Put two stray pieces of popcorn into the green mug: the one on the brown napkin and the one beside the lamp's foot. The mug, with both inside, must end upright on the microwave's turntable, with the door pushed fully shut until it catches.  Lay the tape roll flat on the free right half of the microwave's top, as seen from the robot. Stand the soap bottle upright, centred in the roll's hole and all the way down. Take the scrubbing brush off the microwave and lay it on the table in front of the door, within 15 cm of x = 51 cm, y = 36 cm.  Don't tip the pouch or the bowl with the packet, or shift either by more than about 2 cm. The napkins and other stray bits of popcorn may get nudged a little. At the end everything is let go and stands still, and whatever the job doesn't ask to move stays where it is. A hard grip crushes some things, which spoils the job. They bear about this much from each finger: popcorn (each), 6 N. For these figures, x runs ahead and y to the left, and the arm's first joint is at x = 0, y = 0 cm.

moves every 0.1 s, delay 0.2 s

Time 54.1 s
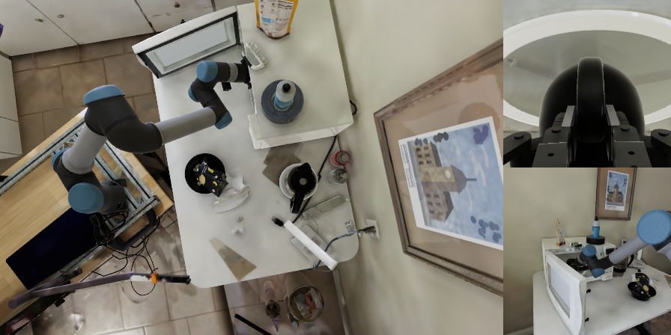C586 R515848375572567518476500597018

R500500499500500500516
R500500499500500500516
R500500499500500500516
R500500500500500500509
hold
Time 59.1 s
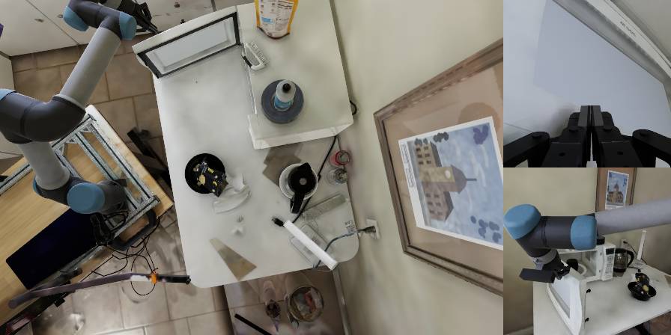C586 R411810406557579476539500592001

R509497476501497503499
R510497472501496504499
R511497472502496504499
R514497467502495505499
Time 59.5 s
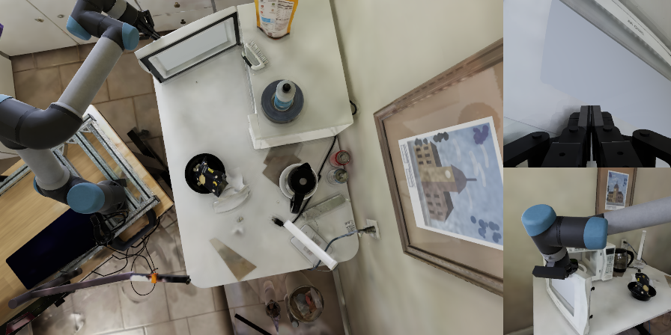C586 R414811397555581478536501593001

R517497463503494506499
R523497457503493507499
R527497454503492508499
R534497451502491508499
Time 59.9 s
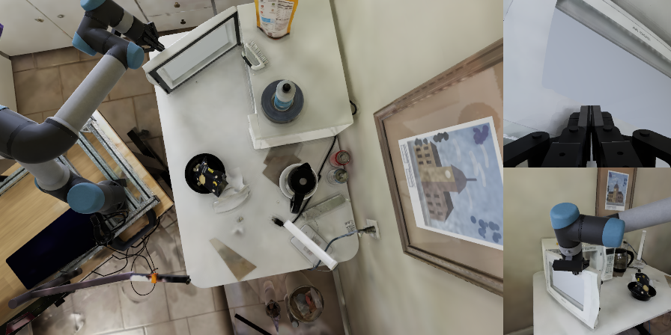C586 R420811384550585484529501596001

R538497451502490509499
R543498453502490509499
R545498455502490509499
R548498459502490509499
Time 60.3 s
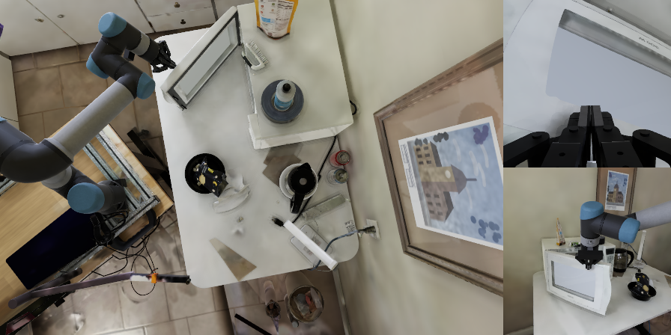C586 R433811367541591492517501598001

R550498461502490509499
R552498467501491509499
R552498470500491509499
R550497477500492508499
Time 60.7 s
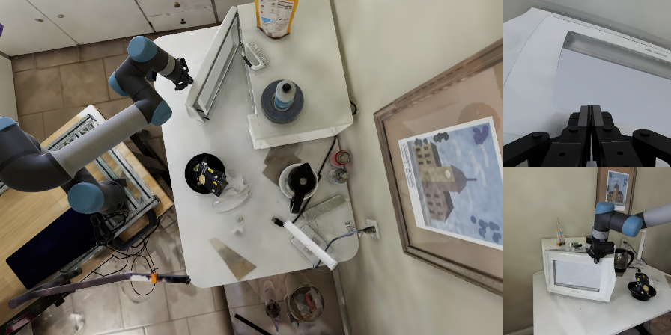C586 R450811353531595498505500600001

R548498480500492508499
R544499486500493507499
R542500488500493507499
R536500492500494505499
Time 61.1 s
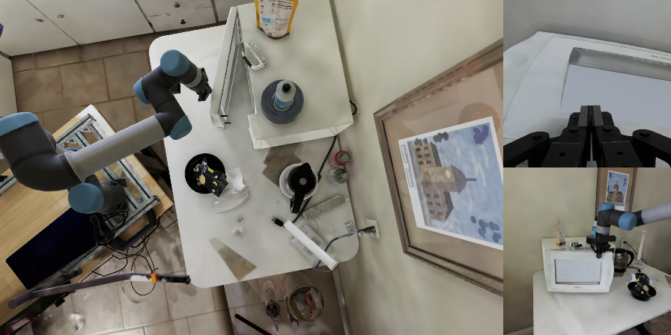C586 R468811345521598501495500600001

R534499493500495505499
R531499495499496504499
R531499496499496504499
R525500497499497503499
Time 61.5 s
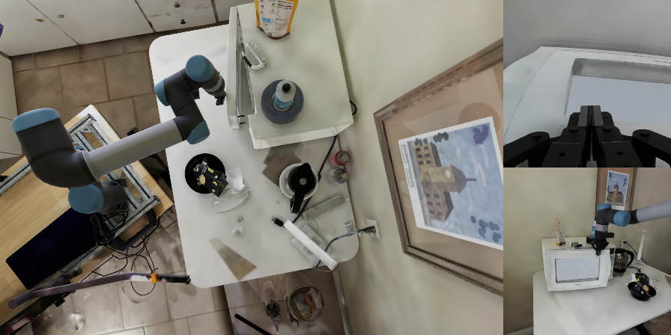C586 R480811342514599502488500599001

R521499498500498502499
R517499498
R517498499500499501499
R514498499
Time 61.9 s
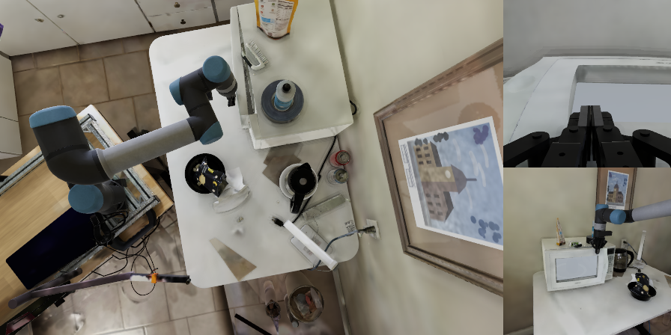C586 R487811341511599501485500599001

R511498499
R508498499
R508498499
R508497498
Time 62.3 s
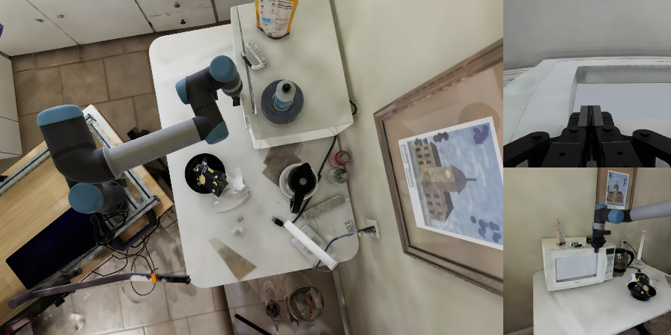C586 R490811341510600501484500599001

R508497498
R508497498
R508497499
R506497499
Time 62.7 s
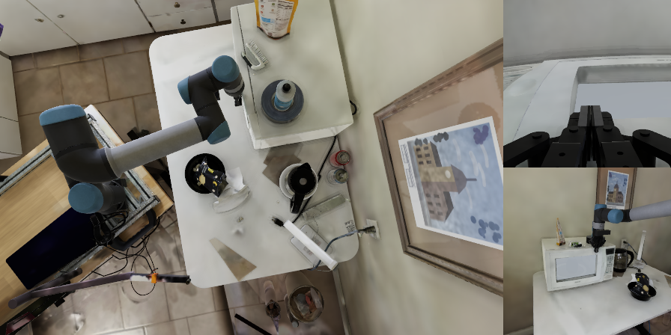C586 R492811341510600501484500599001

R504497499
R504497499
R504497499
R504497499
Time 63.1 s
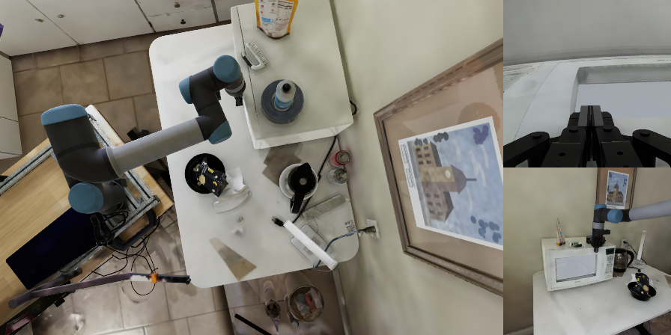C586 R492811341509600501484500599001

R504497499
R504497499
R504497499
R497492498
R490487497
R483475502502508499540
R479466509503515500540
R485458522505527500540
R492456530507532500540
R504459538508537500540
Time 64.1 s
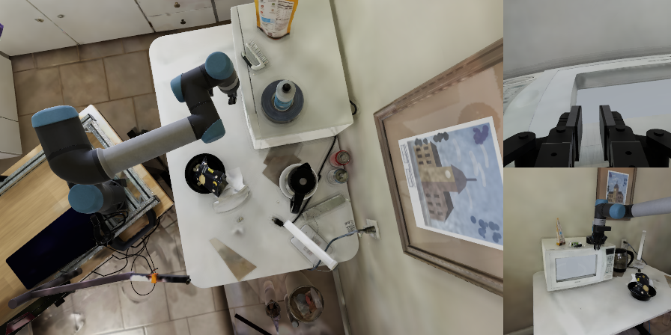C586 R487803343509600502497498600020

R509465539508537501540
R521473543507537501536
R528479544507537501524
R534487542506533501512
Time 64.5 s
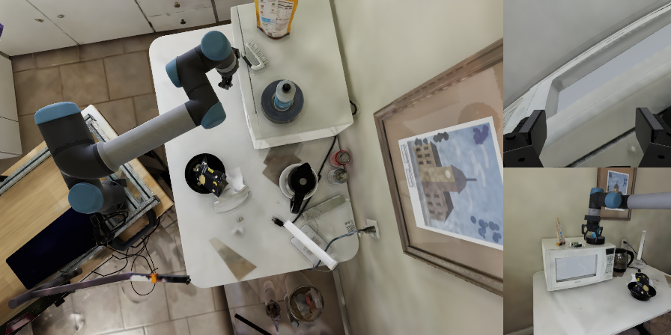C586 R489788357511599507546489588073

R535492539506530501500
R527496529504521501500
R518498520503515500500
R506499509501506500500
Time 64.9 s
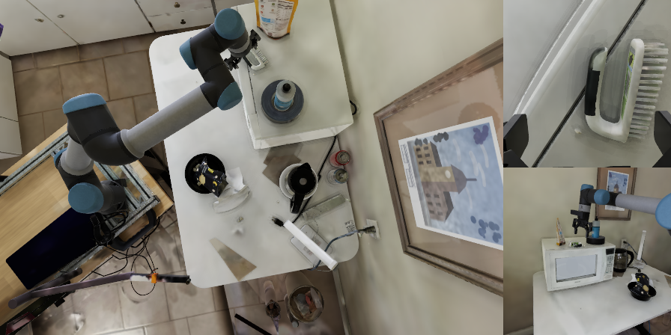C586 R501784369513599509573484566085

R502500505
R499499502
hold
hold
